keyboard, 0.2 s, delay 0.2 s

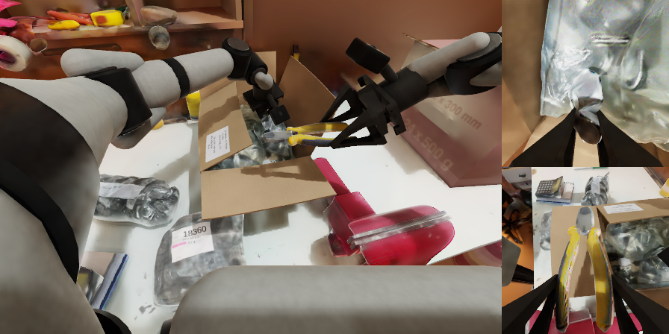R 143 218 300, -77 64 -3, -4 0 100, 61. L 38 354 583, 5 94 35, -88 21 -43, 21. Base. Camera 517, 0 72 70, 100 0 0

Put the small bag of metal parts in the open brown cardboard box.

R> x31 L> d1 f4 x21
